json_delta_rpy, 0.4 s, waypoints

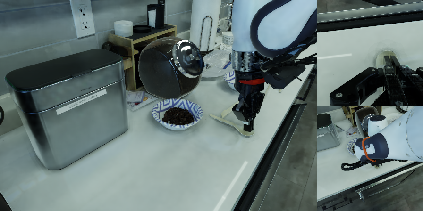R 379 139 30, -20 -6 -98, -28 96 0, 6. Camera 74 581 405, 74 -39 -54, -46 -89 0

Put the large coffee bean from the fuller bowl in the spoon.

{"arm": {"position": {"x": -1.3, "y": -1.0, "z": 2.0}, "rotation": {"roll": 0.0, "pitch": 0.0, "yaw": 0.2}, "grip": 0.00}}
